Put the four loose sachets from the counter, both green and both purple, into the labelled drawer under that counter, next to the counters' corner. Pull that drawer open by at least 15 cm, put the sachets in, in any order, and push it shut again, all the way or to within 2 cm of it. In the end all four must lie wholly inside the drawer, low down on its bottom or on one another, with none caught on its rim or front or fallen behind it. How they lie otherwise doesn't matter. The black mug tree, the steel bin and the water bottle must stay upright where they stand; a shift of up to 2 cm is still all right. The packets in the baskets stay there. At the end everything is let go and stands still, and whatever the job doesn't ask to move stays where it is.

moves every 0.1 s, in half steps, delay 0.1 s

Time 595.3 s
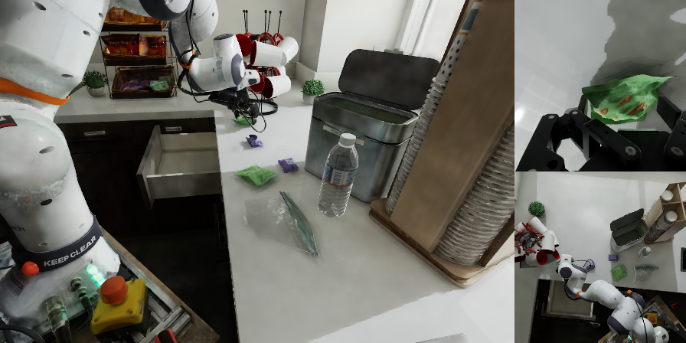C534 R492606501520594528420500560089e446492384

R504504498
R502500494
R501498493
R500498494
R498498496
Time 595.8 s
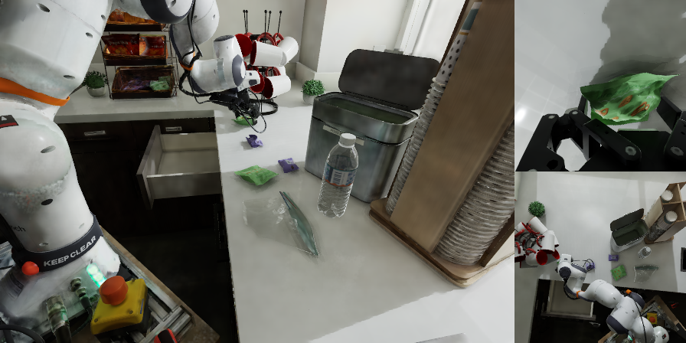C534 R493606502521594527421500561089e446493385

R498498496
R497498497
R497496497
R497496497
R497496497
R497496497500500500460
R497496497500500500460
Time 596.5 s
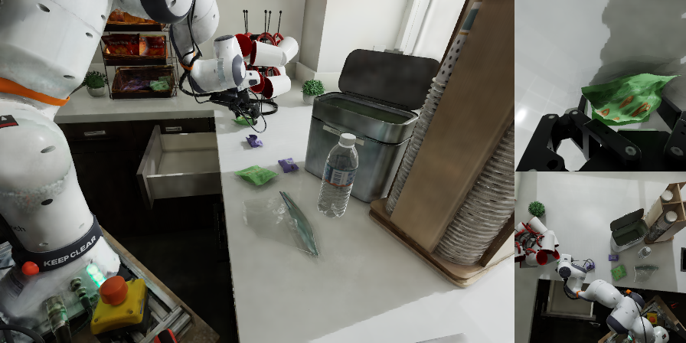C534 R493607501521594527421500561088e446493385

R497496497500500500460
R497498497500500500460
R498502496500500500460
R498502496500500500460
R498502496500500500460
